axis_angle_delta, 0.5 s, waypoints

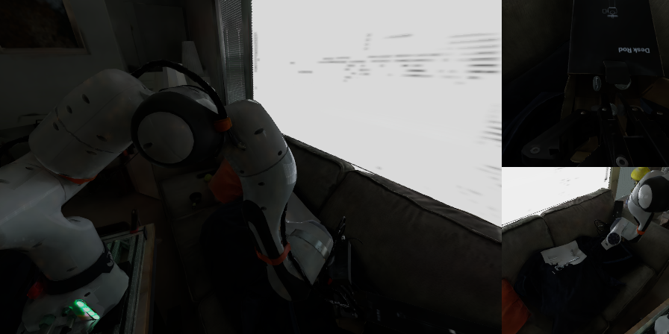R 658 -250 341, 53 -55 -64, -69 -72 4, 14. Camera 282 -447 969, 29 84 -46, 94 -34 -2

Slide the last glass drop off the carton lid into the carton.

position: 0.4 -0.3 -0.3; rotation: -0.29 -0.87 0.39 2.8; gripper: 0.0
